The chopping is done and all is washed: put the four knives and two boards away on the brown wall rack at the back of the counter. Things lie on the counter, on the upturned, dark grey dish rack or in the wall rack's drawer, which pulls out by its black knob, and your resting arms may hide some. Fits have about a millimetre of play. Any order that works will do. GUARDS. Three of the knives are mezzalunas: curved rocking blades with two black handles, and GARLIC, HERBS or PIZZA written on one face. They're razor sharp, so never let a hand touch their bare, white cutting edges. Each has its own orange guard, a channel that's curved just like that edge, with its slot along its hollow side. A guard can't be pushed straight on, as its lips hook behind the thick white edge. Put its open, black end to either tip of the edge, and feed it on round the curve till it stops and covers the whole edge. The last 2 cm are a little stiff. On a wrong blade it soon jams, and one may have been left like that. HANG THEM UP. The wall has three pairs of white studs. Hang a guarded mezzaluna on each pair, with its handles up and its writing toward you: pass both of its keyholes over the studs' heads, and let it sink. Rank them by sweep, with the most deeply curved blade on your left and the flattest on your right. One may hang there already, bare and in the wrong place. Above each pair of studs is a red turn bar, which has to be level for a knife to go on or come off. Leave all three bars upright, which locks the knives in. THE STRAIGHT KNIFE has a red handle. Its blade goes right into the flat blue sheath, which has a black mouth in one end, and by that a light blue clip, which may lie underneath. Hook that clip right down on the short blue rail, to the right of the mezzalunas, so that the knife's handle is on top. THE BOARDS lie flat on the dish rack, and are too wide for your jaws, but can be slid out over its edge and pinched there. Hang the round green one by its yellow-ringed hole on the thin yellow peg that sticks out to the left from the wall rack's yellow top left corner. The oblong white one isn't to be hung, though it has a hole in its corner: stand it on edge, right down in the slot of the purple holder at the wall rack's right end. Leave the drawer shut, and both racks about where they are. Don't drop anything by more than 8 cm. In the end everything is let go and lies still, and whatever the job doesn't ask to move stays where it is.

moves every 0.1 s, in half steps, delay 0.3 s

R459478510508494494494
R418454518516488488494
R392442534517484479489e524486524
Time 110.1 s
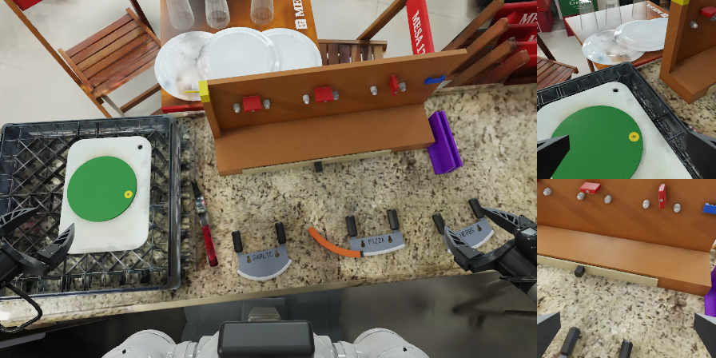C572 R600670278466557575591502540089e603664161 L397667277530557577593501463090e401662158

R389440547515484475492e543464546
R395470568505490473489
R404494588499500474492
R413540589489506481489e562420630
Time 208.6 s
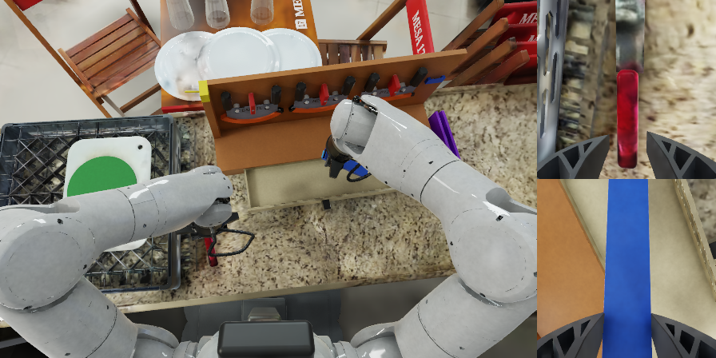C572 R542708327498599514472513405030e575606255 L463726277486598487594518529036e430603254

R619466557537552547490
R618468560540552543490
R618470560539552542490
R617470563535552539490
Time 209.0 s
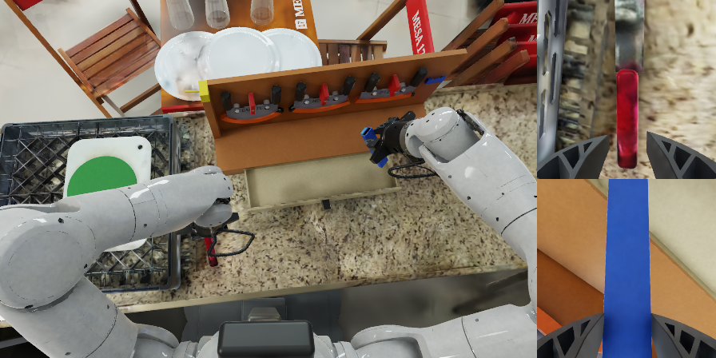C572 R570699340473585545432517428030e604617239 L463726277486598487594518529036e430603254

R618472565534552535490
R614474571528544527490
R609478575523538520490
R584482573513522509490
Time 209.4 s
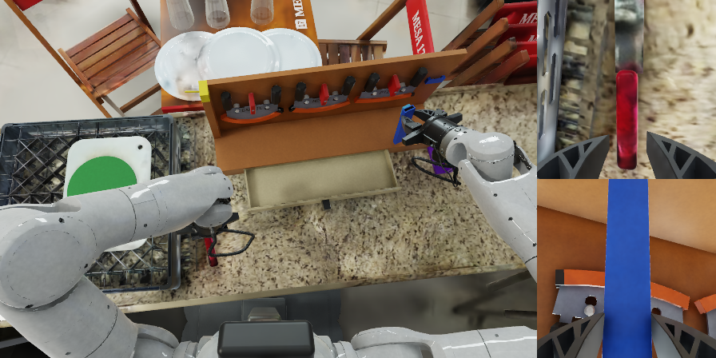C572 R594693354475560576407509463030e617633229 L463726277486598487594518529036e430603254

R552490566503506503490
R524490542
R509494516
R499496503
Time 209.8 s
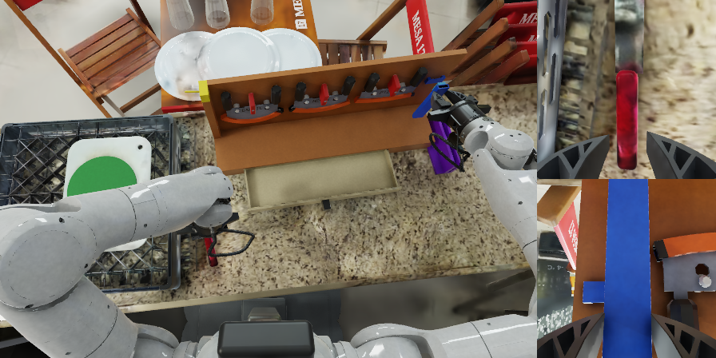C572 R613690368486547587401499485030e617637234 L463726277486598487594518529036e430603254

R499494503
R499494503
R499494503
R499496503
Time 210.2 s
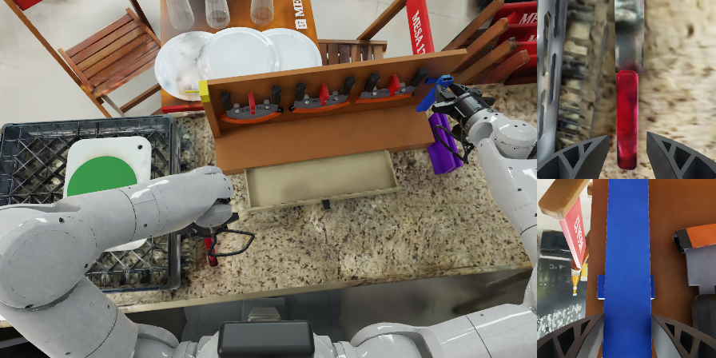C572 R615689371487547587401500485030e615636239 L463726277486598487594518529036e430603254

hold
hold
hold
hold
R497500512502500499490 L497526497
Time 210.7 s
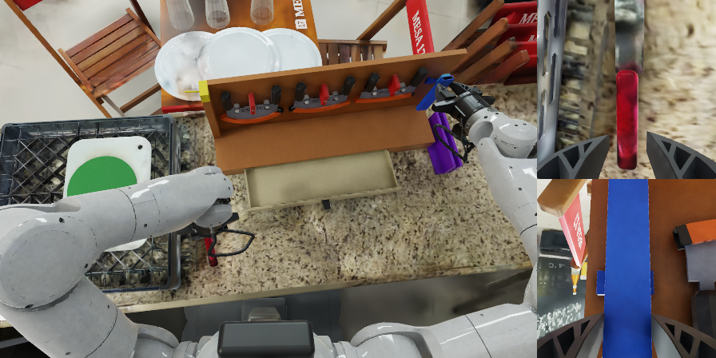C572 R615689372487546588401500485030e615636240 L463726277486598487594518529036e430603255

R496498526 L493552494
R496502524 L489562485498502501500
R498506519 L489562485
R500516509 L491550486
R501522502 L495538489
R500520496 L497524495
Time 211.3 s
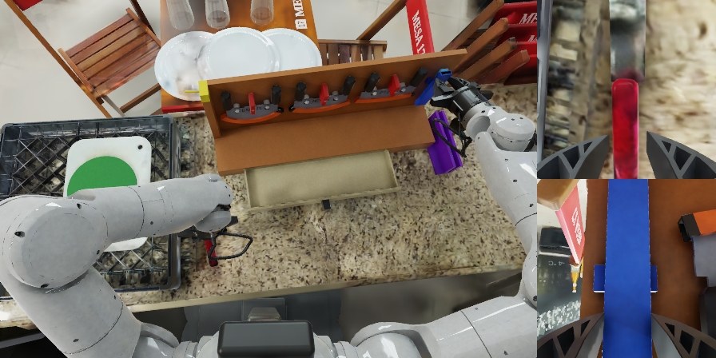C572 R615689376487546588401500485030e613636243 L462736277486598488594517528036e431607259

R501514493 L497514499
R502520495 L498506501
R503526497
R504532498 L501500502500500500464
